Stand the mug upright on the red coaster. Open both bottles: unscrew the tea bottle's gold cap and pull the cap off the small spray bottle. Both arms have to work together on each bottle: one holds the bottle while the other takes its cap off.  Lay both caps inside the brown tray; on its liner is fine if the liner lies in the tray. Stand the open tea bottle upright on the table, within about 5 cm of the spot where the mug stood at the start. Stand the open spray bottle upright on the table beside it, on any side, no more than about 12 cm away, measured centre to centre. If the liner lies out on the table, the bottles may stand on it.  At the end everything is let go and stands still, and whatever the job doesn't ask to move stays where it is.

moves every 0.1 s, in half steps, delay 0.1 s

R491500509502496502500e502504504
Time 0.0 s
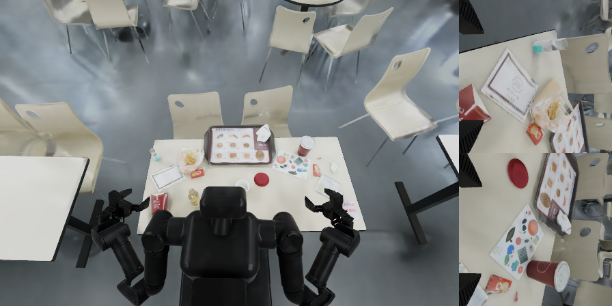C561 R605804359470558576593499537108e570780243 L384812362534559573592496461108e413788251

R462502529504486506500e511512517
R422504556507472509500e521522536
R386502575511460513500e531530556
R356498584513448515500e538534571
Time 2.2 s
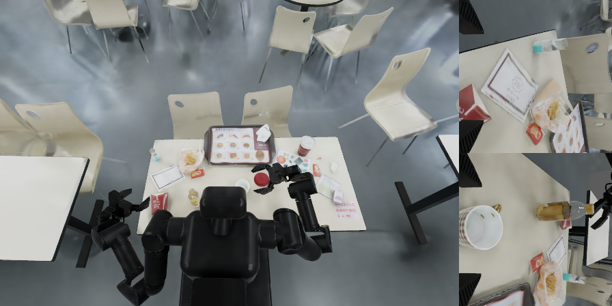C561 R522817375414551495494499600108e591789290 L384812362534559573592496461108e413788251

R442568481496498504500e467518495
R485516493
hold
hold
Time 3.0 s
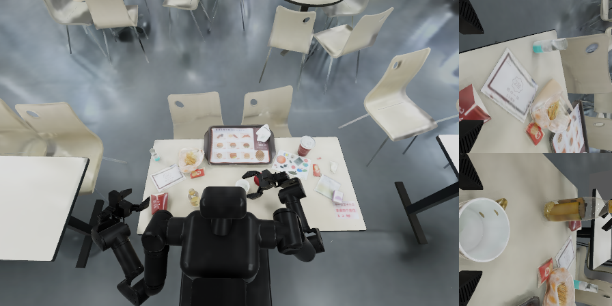C561 R513830373414550494493500600095e584793289 L384812362534559573592496461108e413788251

R500500500500500500460
R500500500500500500460
R500500500500500500460
R500500500500500500460
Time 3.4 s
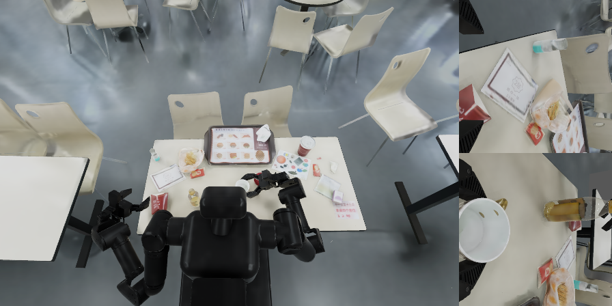C561 R513830373414550494493500600079e584793289 L384812362534559573592496461108e413788251

R500492500
R500484500
R500456500
R500434500e531482508
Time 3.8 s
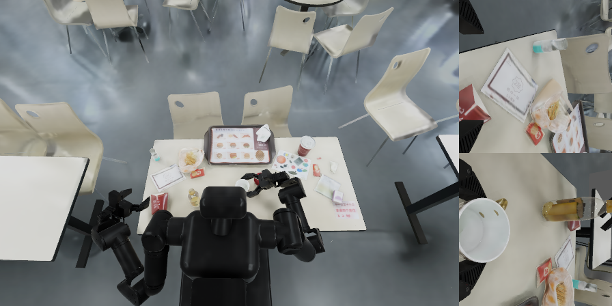C561 R513827373414550494493500600079e585792289 L384812362534559573592496461108e413788251

R500452502e529484508
R502486502
hold
hold
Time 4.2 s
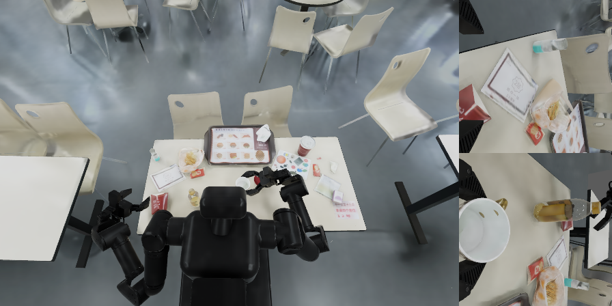C561 R513821373414550494493500600079e589790289 L384812362534559573592496461108e413788251

R530508524500512500490e508496497
R608528574498538500490e523484486
R683542606498560500490e536476477
R669534585500552498490e532478477
R583516531500524498490e515488489
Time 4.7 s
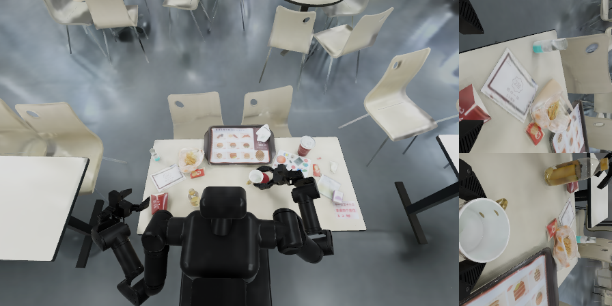C561 R536826388415549519522500598079e593788287 L384812362534559573592496461108e413788251

R518502505
hold
hold
hold
R500502500 L500500500500500500466
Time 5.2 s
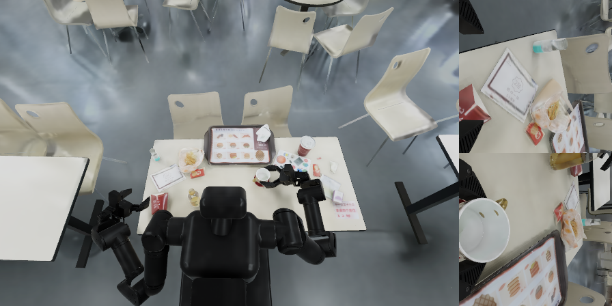C561 R542827390417550524528500596079e595786286 L384812362534559573592496461108e413788251

R500506500 L500500500500500500466
R500508500 L500500500500500500471
R498508500 L500500500500500500484e482480481
R498508500 Le478476478
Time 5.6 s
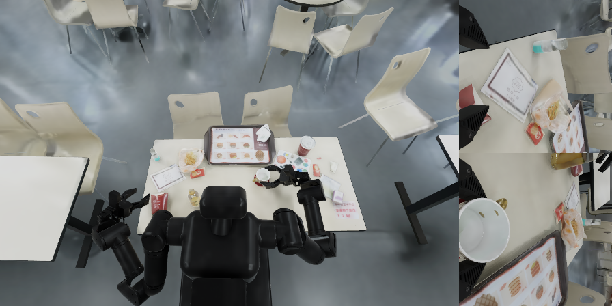C561 R543828390417550524528500596079e594786286 L384811362534559574592496461076e413788250

R498508500 L500506494
R498506500
hold
Le487484487
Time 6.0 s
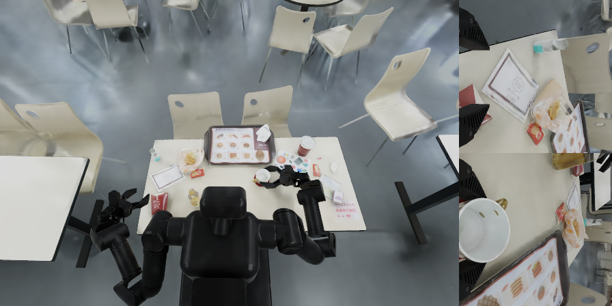C561 R543829390417550524528500596079e594787286 L384812362534559573592496461075e411785248

Le487484487
hold
hold
R500500500500500500520
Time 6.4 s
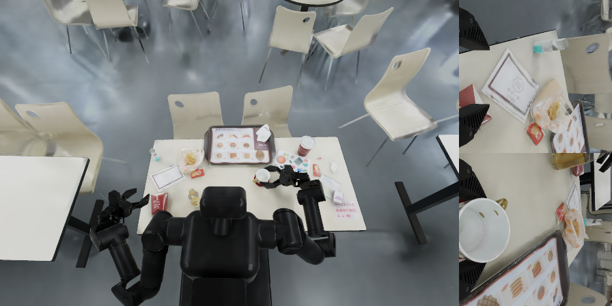C561 R543829390417550524528500596079e594787286 L384812362534559573592496461075e410784247

R500498500500500500520
R508484497500500500518
R516470497500500500509
R529448492
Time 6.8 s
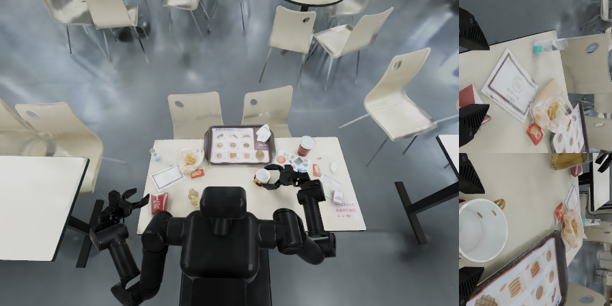C561 R543827390417549524528500596097e595786286 L384812362534559573592496461075e410784247

R537432489
R541426489
R541426489
R525456492
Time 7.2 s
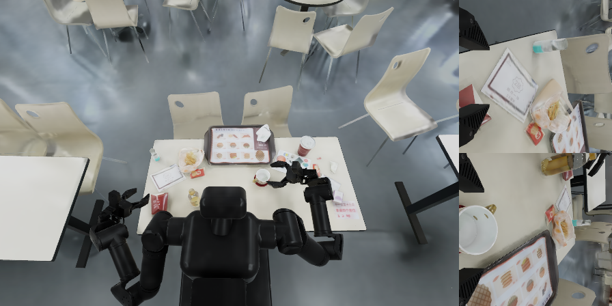C561 R550813388416549524528500596099e599783284 L384812362534559573592496461075e410784247

R510486497
R502502496
hold
hold
hold
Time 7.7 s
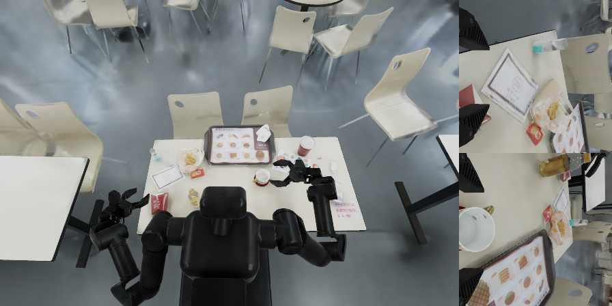C561 R552810388417550524528500596099e601781283 L384812362534559573592496461075e409784247

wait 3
L501502514502502498500e493506511
L504510550504504496500e473520538
L510518598505508494500e452534578
L515522635504514494500e433536614
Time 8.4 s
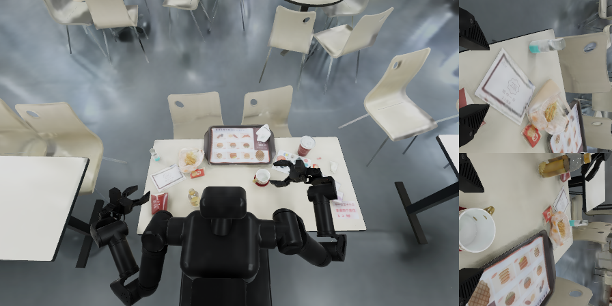C561 R552810387417550524528500596099e601781283 L384813369536558573591495459075e406786253

L513518655500516496500e423528637
L505512660498514502500e423510645
L492504647497510508500e431490636
L478498622493506515500e441476619
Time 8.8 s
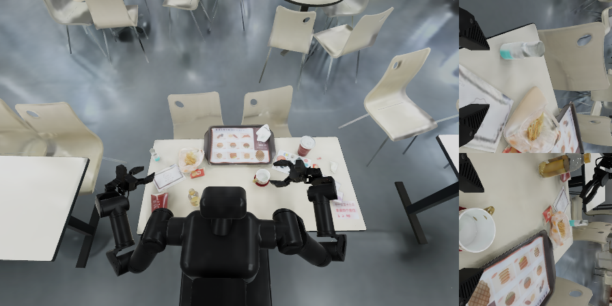C561 R552810387417550524528500596099e601781283 L385817399543558569586495450075e391789278

L469494591493502515500e455472592
L476492554497500508500e474480554
L490498521e490492521
L496500504
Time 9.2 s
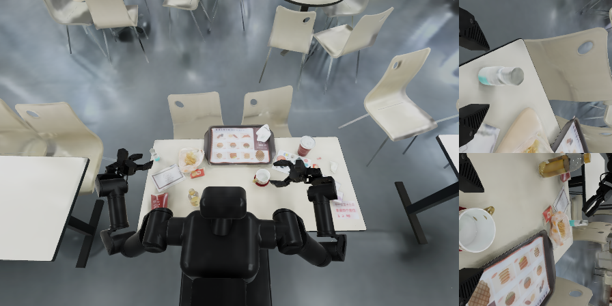C561 R552810387417550524528500596099e601781283 L381817415540564566586500448075e383785294

hold
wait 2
L505516516e505504514
L524556546e519514539
L546586569e531522558
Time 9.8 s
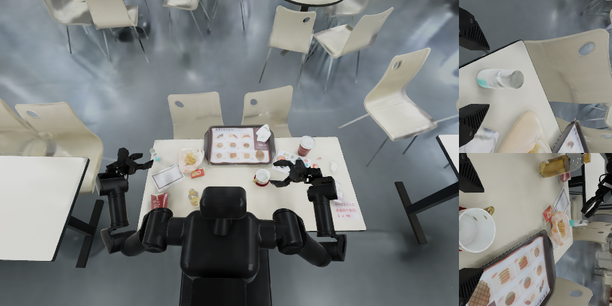C561 R552810387417550524528500596099e601781283 L381820418539564566586500449075e383785297

L547572556e528516550
L524530526e514506525
L505504508
hold
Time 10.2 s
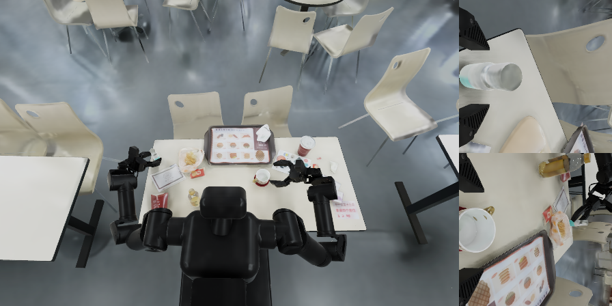C561 R552810387417550524528500596099e601781283 L387831426540564565586499448075e387788304

hold
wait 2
L500500502500500500460
L500500502500500500460
L500500500500500500460
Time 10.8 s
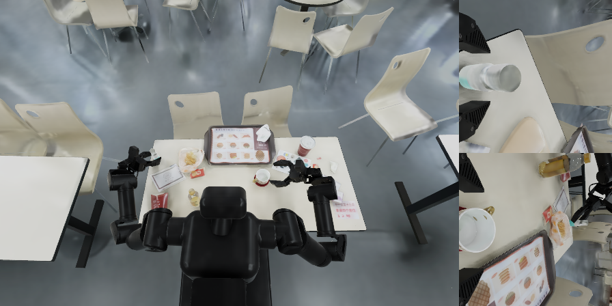C561 R552810387417550524528500596099e601781283 L387831426540564566586500449057e387788304

L500500500500500500460
L500500500500500500464
L500500500500500500466
L500500500500500500466
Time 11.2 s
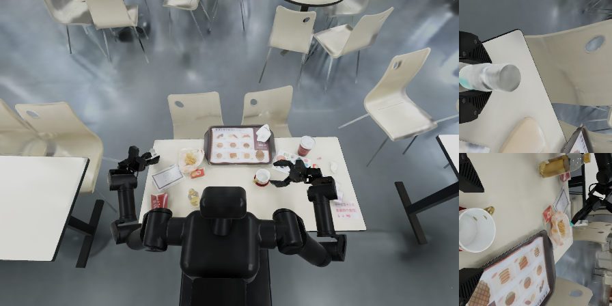C561 R552810387417550524528500596099e601781283 L387831427540564566586500449035e387788304

L500500500500500500466
L500492500
L500484500
L500474500
L498468500
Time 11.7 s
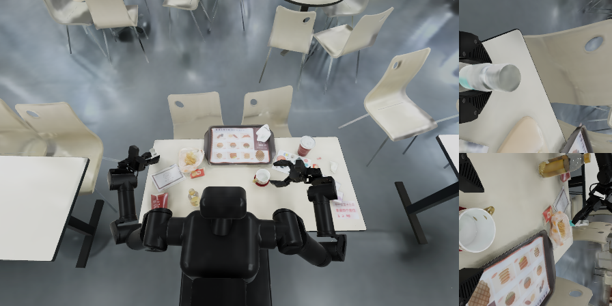C561 R552810387417550524528500596099e601781283 L388829426539564566586500449035e387788304

L500478500
L500492500
hold
hold
